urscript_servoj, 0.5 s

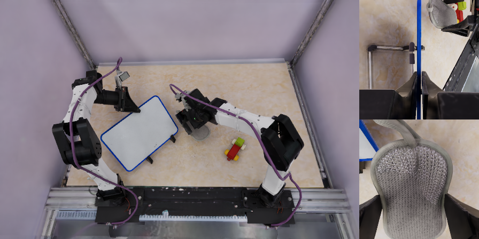R joints 45 103 77 -33 4 4, 305 -10 93, 40 33 -86, 64 -77 0, 80. L joints 10 99 84 -68 60 34, 328 230 189, 21 -84 -50, -55 -53 65, 6. Camera -167 8 956, 50 5 -87, 1 -100 -4
servoj([0.7919, 1.7923, 1.3424, -0.5730, 0.0695, 0.0680]) # right
rq_move(22) # right
servoj([0.1811, 1.7265, 1.4587, -1.1826, 1.0448, 0.6019]) # left
rq_move(239) # left

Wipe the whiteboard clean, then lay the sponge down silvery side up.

servoj([0.6186, 1.8317, 1.2981, -0.6057, -0.0174, -0.1056]) # right
rq_move(75) # right
servoj([0.1811, 1.7265, 1.4587, -1.1748, 1.0534, 0.6019]) # left
rq_move(255) # left
